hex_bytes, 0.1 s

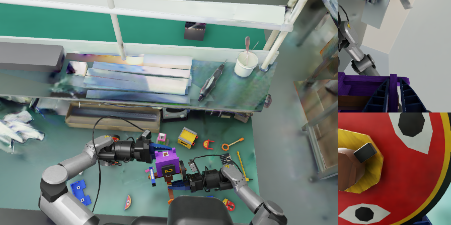R 31 1148 185, -99 -3 -15, -11 82 56, 21. L 22 942 293, 99 -13 -5, -10 -89 45, 18. Camera 1356, 2 89 45, 100 -2 0

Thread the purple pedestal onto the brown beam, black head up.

800800800800800800F0B8027C37FC800800800D7C
